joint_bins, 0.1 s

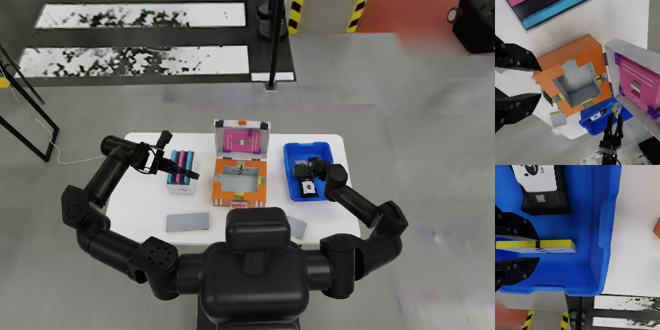R joints -40 -55 60 -94 20 31 34, 572 -329 79, 61 2 -79, 79 3 61, 27. L joints -73 63 -68 -87 86 71 -35, 441 216 228, 2 -70 -71, -48 -63 61, 35. Camera -129 30 1339, 49 -3 -87, -3 -100 2

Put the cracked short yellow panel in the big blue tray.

128 120 125 114 127 134 133 66 128 128 128 128 128 128 128 85
